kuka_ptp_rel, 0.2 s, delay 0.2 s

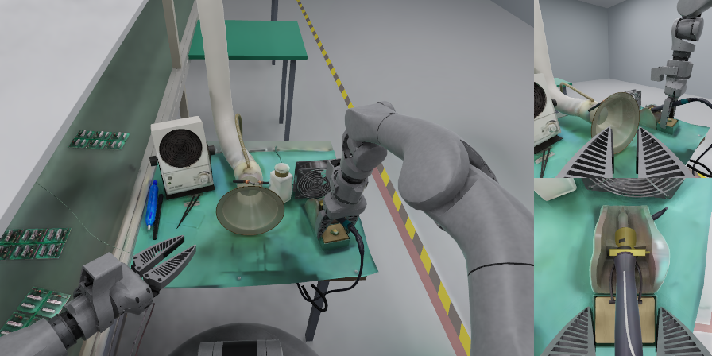R joints 18 -17 -147 -42 135 -62 4, 627 -255 38, 11 1 -99, 21 -98 1, 78. L joints 117 15 -16 -138 -17 23 -43, 468 115 192, 74 -65 -14, -66 -75 0, 29. Camera 14 -24 816, 73 -5 -68, -4 -100 3

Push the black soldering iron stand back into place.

R: PTP_REL {A1 0.11, A2 -0.36, A3 -0.04, A4 -0.62, A5 0.08, A6 0.36, A7 -0.24}
R: GRIP(74.9)
L: GRIP(30.5)
